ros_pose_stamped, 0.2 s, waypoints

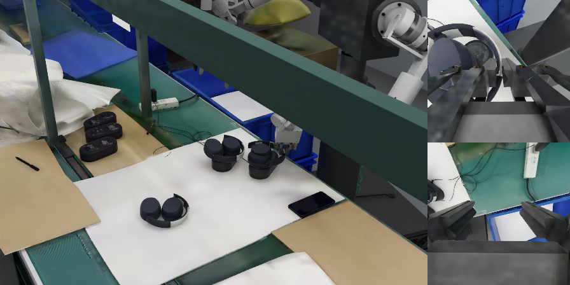R 413 -475 304, 5 1 -100, -2 -100 -1, 74. L 253 69 95, -17 -50 -85, -94 33 -1, 9. Camera 1079 1700 1188, -27 -82 -50, -95 31 0
right_pose: {position: {x: 0.4133, y: -0.4754, z: 0.3039}, orientation: {x: -1.000, y: 0.008, z: -0.027, w: 0.005}}
right_gripper: {position: 0.0742}
left_pose: {position: {x: 0.2532, y: 0.0692, z: 0.0952}, orientation: {x: 0.554, y: -0.785, z: 0.162, w: 0.224}}
left_gripper: {position: 0.0090}

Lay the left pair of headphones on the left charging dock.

right_pose: {position: {x: 0.4121, y: -0.4745, z: 0.3020}, orientation: {x: -1.000, y: 0.008, z: -0.027, w: 0.005}}
left_pose: {position: {x: 0.2535, y: 0.0702, z: 0.0891}, orientation: {x: 0.555, y: -0.784, z: 0.160, w: 0.227}}
left_gripper: {position: 0.0257}
